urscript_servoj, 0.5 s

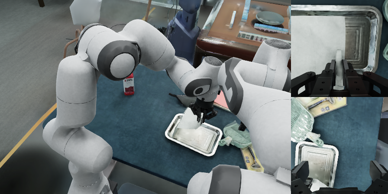R joints 1 -41 0 -153 0 112 44, 332 -243 323, 1 1 -100, -100 -3 -1, 85. L joints -11 15 -28 -126 8 139 -81, 435 -95 143, -2 -3 -100, -12 -99 3, 9. Camera -332 -123 1012, 66 26 -71, 37 -93 0
servoj([0.0184, -0.7125, -0.0050, -2.6656, 0.0077, 1.9589, 0.7673]) # right
rq_move(0) # right
servoj([-0.1855, 0.2698, -0.4824, -2.1959, 0.1387, 2.4326, -1.4129]) # left
rq_move(228) # left

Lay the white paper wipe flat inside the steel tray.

servoj([-0.3304, 0.4643, -0.4061, -2.0802, 0.2980, 2.4897, -1.5907]) # left
rq_move(254) # left
